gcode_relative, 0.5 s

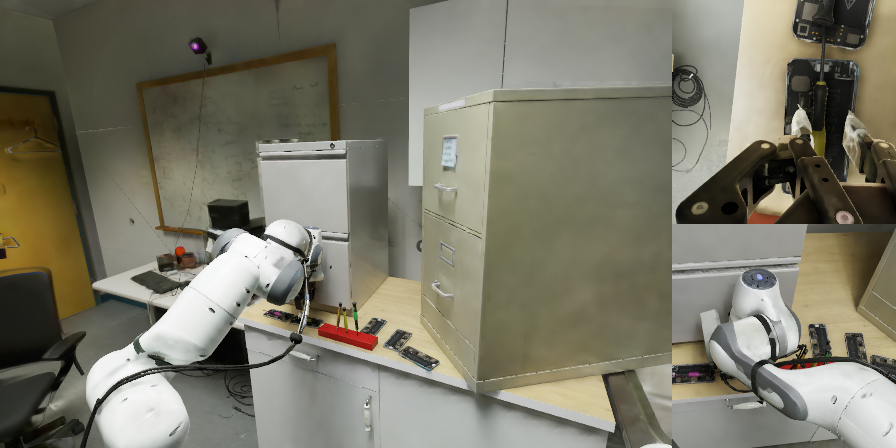R 706 250 32, -3 15 -99, 98 22 0, 34. Camera -193 -564 669, 80 56 -23, 57 -82 -4

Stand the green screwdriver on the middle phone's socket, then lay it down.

G91 G1 X-46.1 Y-38.4 Z57.3 A-17.0 B-8.2 C23.3 S33.5
